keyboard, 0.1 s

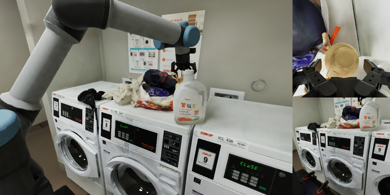R 225 162 822, 19 96 23, 78 -1 -62, 85. Camera 402, 0 33 94, 100 0 0

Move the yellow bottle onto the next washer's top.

-
